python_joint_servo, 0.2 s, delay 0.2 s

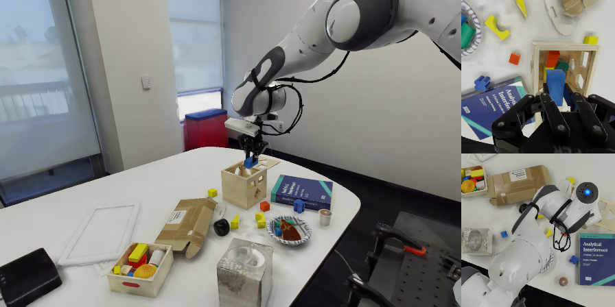R joints -14 52 -8 -80 7 138 66, 710 -263 202, 10 -3 -99, 99 -1 10, 29. Camera 153 509 597, 61 -71 -36, -76 -64 -3
arm.servo_j([-0.251, 0.903, -0.135, -1.401, 0.131, 2.409, 1.146])
arm.gripper.move(0.029)

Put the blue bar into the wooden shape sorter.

arm.servo_j([-0.304, 1.071, -0.114, -1.129, 0.155, 2.297, 1.138])
arm.gripper.move(0.000)
